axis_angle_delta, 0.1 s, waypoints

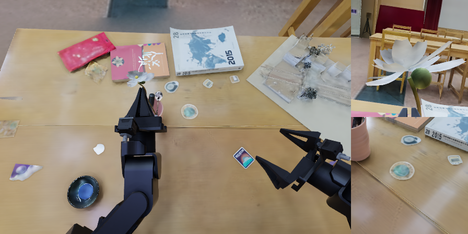R 378 -150 198, 69 59 -42, 65 -76 -1, 98. L 498 161 254, 98 1 18, -2 -99 13, 2. Camera 303 104 617, 35 -4 -94, -4 -100 3

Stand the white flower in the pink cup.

right position: 0.1 0.0 0.0; rotation: 0.93 -0.01 0.38 0.2; gripper: 10.0
left position: 0.3 1.7 -0.4; rotation: -0.47 -0.63 0.61 6.6; gripper: 0.0
